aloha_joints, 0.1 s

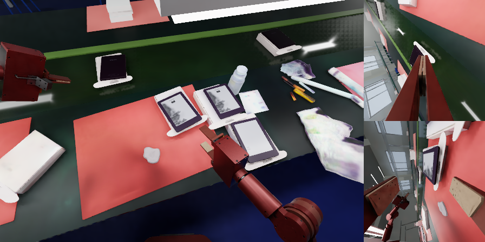R joints 131 -94 -102 -109 25 41 62, 597 -93 107, 83 48 -28, -24 -14 -96, 74. L joints -54 36 32 -82 48 -31 -48, 785 359 169, 51 -50 -70, -50 49 -71, 0. Base. Head 0 60. Camera 402 -2 560, 49 -4 -87, -3 -100 3
[-0.943, 0.625, 0.558, -1.425, 0.839, -0.547, -0.842, 0.00, 2.289, -1.634, -1.780, -1.898, 0.437, 0.723, 1.085, 1.00, 0.000, 0.000, 0.000, 0.000, 1.050]

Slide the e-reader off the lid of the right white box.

[-0.926, 0.667, 0.561, -1.412, 0.767, -0.510, -0.858, 0.00, 2.289, -1.634, -1.780, -1.898, 0.437, 0.723, 1.085, 1.00, 0.000, 0.000, 0.000, 0.000, 1.048]
